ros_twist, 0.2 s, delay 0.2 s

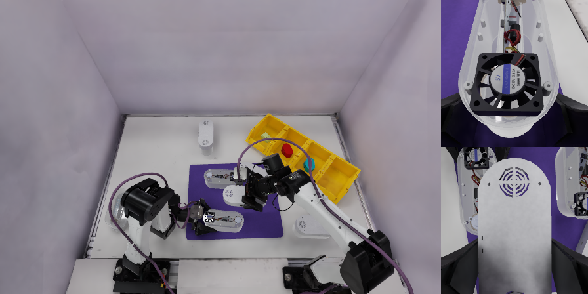R 244 -65 165, 5 72 -69, 100 -8 -1, 70. L 186 50 23, -7 -99 -12, -100 6 5, 61. Camera -83 6 989, 55 3 -84, 4 -100 -1

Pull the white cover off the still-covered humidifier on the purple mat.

right_twist: {linear: {x: 0.069, y: -0.059, z: -0.101}, angular: {x: 0.01, y: 0.03, z: 0.07}}
right_gripper: {position: 0.030}
left_twist: {linear: {x: 0.000, y: 0.000, z: 0.000}, angular: {x: 0.00, y: 0.00, z: 0.00}}
left_gripper: {position: 0.020}
